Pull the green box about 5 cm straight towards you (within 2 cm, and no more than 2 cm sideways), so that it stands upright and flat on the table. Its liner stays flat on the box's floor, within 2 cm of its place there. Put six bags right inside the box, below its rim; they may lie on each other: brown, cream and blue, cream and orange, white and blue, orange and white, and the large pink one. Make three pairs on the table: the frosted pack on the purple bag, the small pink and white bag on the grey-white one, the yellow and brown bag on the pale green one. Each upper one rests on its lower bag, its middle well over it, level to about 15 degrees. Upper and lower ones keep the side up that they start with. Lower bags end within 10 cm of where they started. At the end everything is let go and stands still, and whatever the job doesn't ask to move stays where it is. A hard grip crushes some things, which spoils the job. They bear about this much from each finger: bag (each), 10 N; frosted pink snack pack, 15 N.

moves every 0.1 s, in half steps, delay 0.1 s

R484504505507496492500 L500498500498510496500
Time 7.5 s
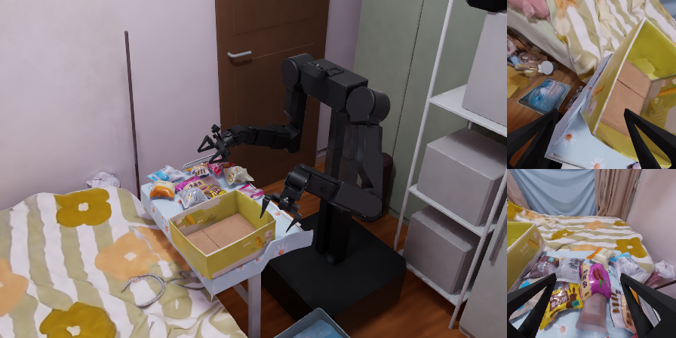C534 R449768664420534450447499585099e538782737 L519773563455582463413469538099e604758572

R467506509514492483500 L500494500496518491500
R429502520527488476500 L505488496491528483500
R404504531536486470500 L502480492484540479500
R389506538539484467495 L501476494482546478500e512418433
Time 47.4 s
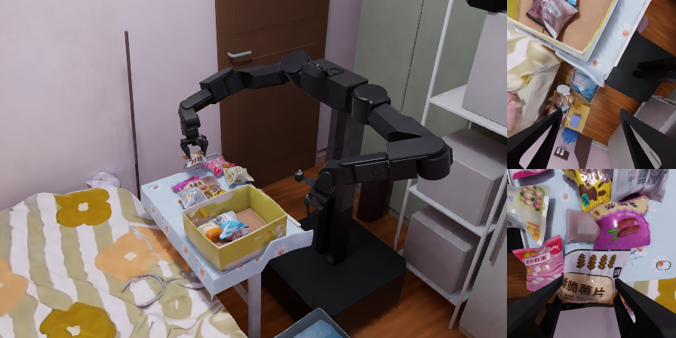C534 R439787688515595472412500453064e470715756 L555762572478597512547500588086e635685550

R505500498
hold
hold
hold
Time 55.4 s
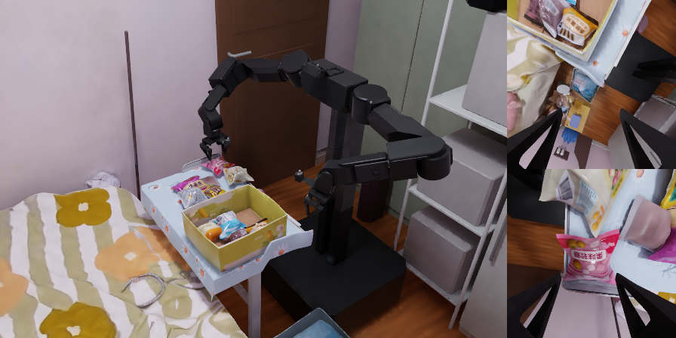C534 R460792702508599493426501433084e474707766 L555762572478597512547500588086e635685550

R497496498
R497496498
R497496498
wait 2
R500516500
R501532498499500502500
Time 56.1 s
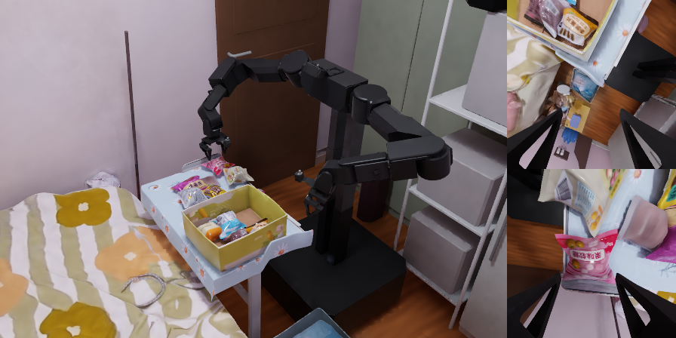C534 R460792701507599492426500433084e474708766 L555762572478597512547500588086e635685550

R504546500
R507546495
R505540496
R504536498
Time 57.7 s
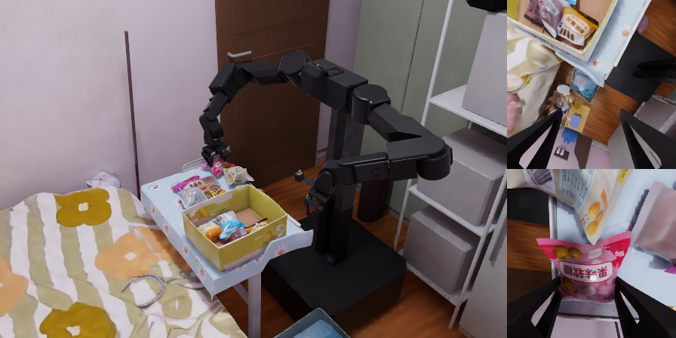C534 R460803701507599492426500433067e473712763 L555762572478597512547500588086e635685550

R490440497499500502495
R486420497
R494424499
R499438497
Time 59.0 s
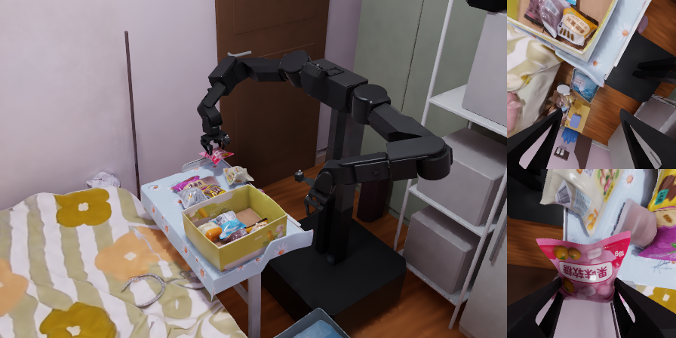C534 R459788701507599492426500433063e474706766 L555762572478597512547500588086e635685550

hold
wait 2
R506488478498502499500
R513478457
R528464419500502500500
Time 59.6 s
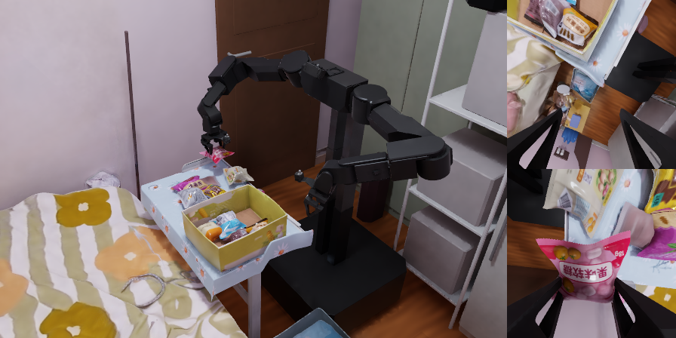C534 R459784698506599492424499435063e472705764 L555762572478597512547500588086e635685550

R544456389
R556454373498494499500
R554450377498498499500
R555454379501498498500
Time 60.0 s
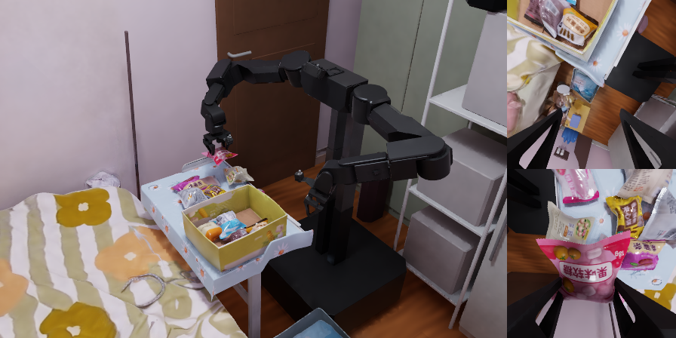C534 R467773676506599491421500439063e467705751 L555762572478597512547500588086e635685550

R553458374500498500500
R556468369498498499500
R558474370501498498500
R555484370501500498500e483476359
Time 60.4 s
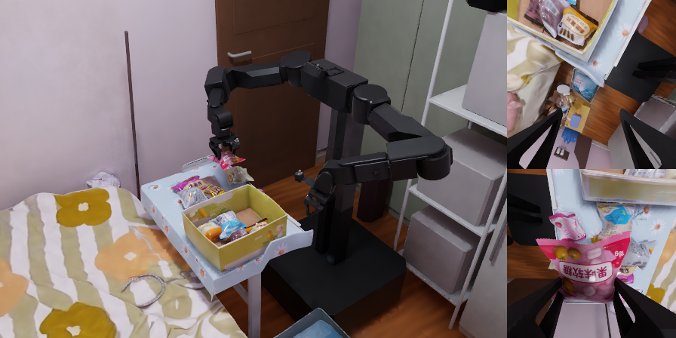C534 R477764650506599491419499441063e461705730 L555762572478597512547500588086e635685550

R548490366e492466353
R537498374505502503500
R540510369504506500500
R544522371504506500500
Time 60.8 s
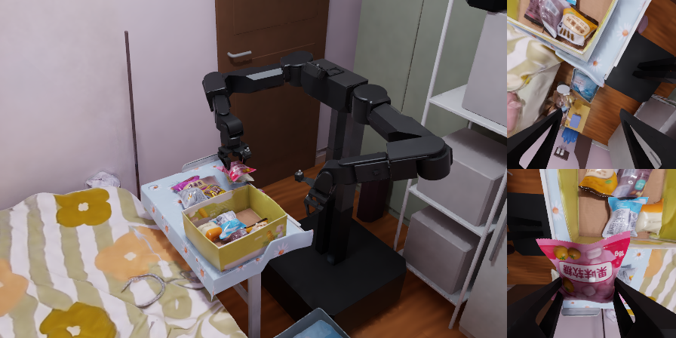C534 R487761624507599489419499442063e461701703 L555762572478597512547500588086e635685550

R540528373504506500500e539482359
R524570410504506500500e536498392
R500606447506504506500
R491638488508506502500
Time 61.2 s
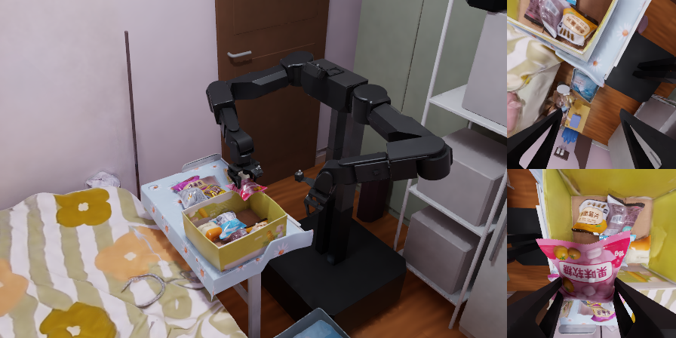C534 R494769603506599487418498443063e467703683 L555762572478597512547500588086e635685550

R493656508509506500500
R501624507507502499500
R503590502506502501500
R500566500
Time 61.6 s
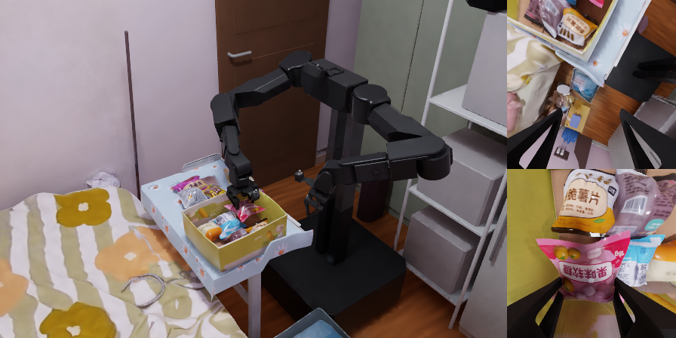C534 R493792604507599489417500444063e471713679 L555762572478597512547500588086e635685550

R499558502
R502544505
R503530506
R503516502
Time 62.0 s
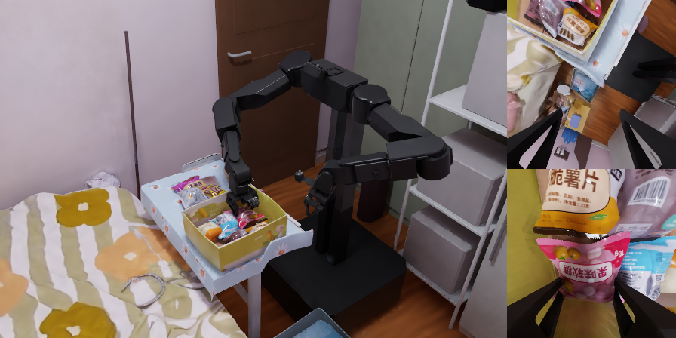C534 R492797604506599490416499445063e472716677 L555762572478597512547500588086e635685550

R502514501
R502514501
R502514501
R503512502
R503510502
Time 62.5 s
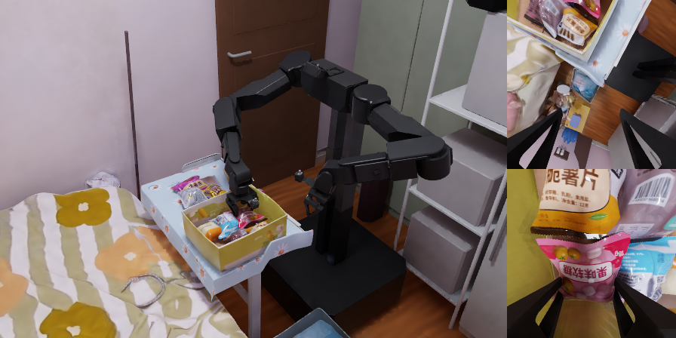C534 R492798604505599490416499445063e473717677 L555762572478597512547500588086e635685550

R502506501
hold
hold
hold
R502502501500500500522
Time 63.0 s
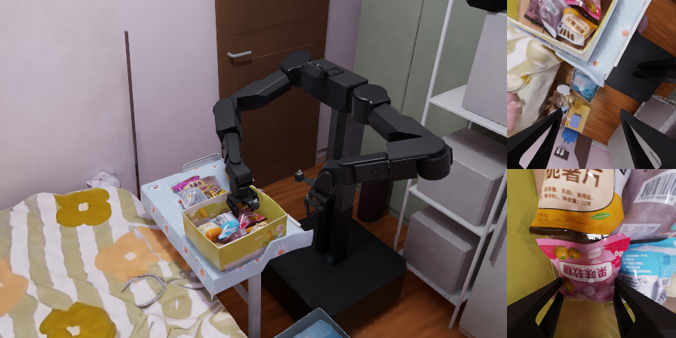C534 R493798604505599491416499445063e473717677 L555762572478597512547500588086e635685550

R500500500500500500522
R494478499501500498514
R486456497
R486420492
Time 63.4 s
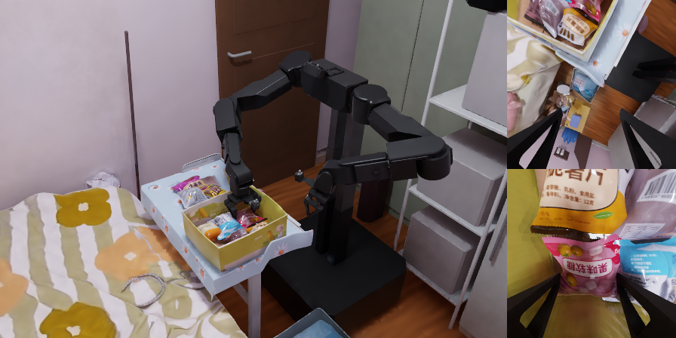C534 R493798605507600493417502445085e472715677 L555762572478597512547500588086e635685550

R485386489
R492364498491504500500
R490362513493512501500
R476408546494530499500
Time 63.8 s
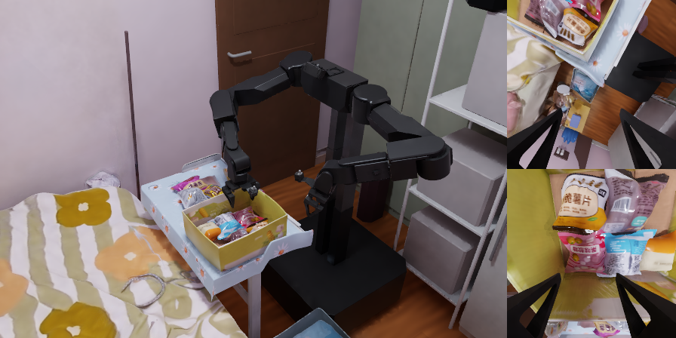C534 R490777606505600493413501450085e468707683 L555762572478597512547500588086e635685550

R462452566493544501500
R455490592497552498500
R460504595498554495500e473496600
R467504591498554495500e481494590
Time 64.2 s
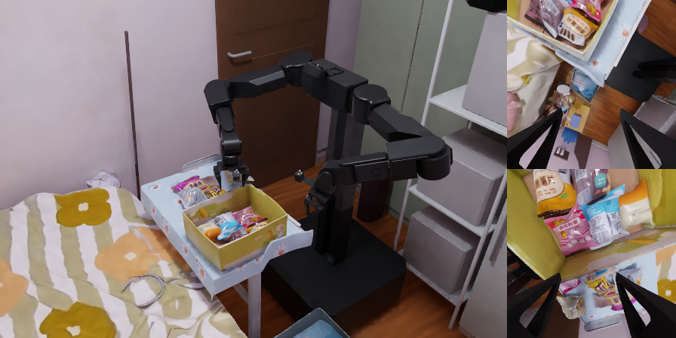C534 R479772620502599489401500489085e462704699 L555762572478597512547500588086e635685550

R459502592500554500500
R458500591498554499500
R459506592498554496500
R461504588498556496496 L481502512500502500500
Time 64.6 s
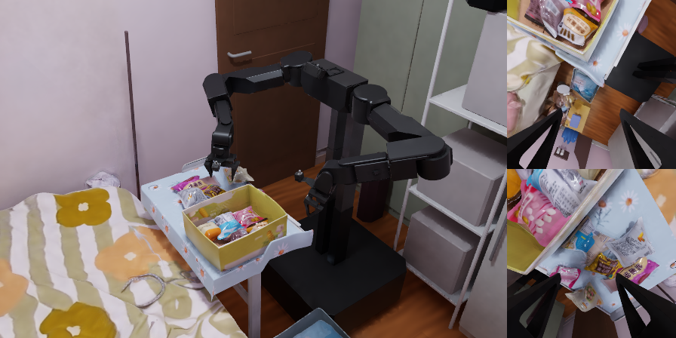C534 R468775638495599491405498532085e460705715 L555762572478597512547500588086e633685549

R458498586497556498500 L461502524498506499500
R457498584497556498500 L428504549496514495500
R456502585497558498500e507502573 L408506561495518493500
R455508583497556498500 L395506576497522494500
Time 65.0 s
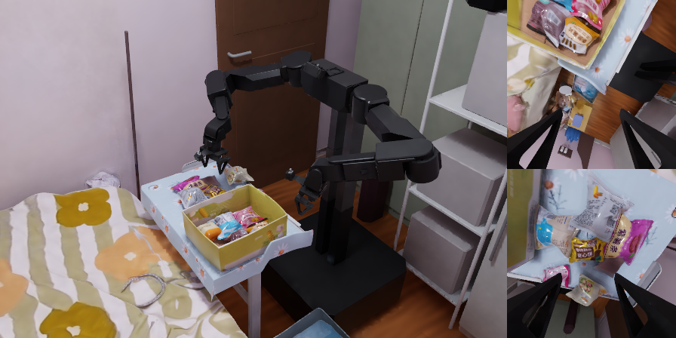C534 R458777655492599493428499569081e461708729 L543763580482598510552502585086e618687547

R454512582498554499500 L389508570494518494500
R463540564497544498500 L386508567492516493500
R472564549497534498500 L385508568495516493500e347526522
R485566531500520496500 L385508566495516493500e356524535
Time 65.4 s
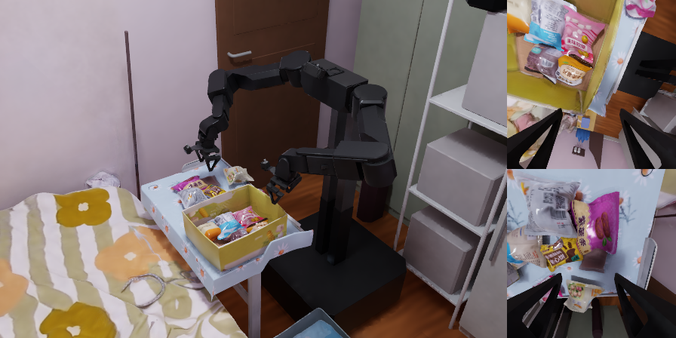C534 R451785667490599494452500588081e463712738 L521764594488599506564503577086e587689548

R488552516501508498500 L386512564495514493500
R489520503 L386514564493514492500
R494500499 L383512565494514494500
R497492494 L381510559494512494500
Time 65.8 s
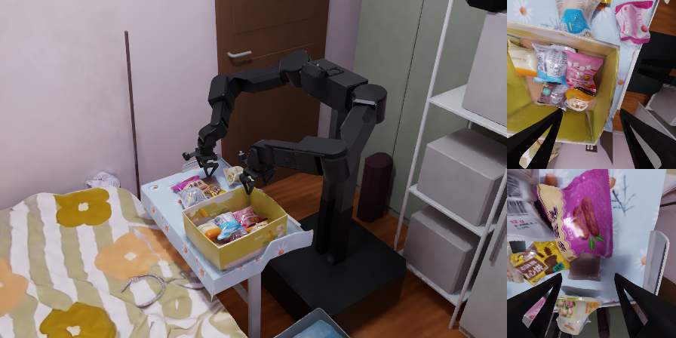C534 R449793671490599497455498589081e465717739 L499766609494600503574503567086e559692559

R497490494 L381508556493510492500
R497492494 L379508555492510493500e384486607
R497492494 L378510557491510495500e390486621
R498494496 L402538532488506498500
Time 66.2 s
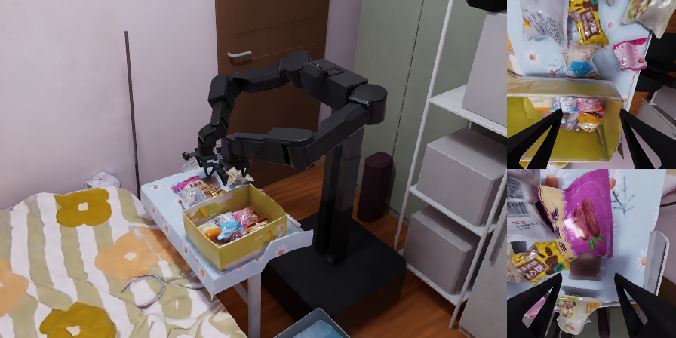C534 R449792670490599496456499590081e465717739 L478768624500600500582500557086e537693578

R499496497 L422566516492500498500
L468600491496496495500
L494620483496492495500
L507596488498496495500
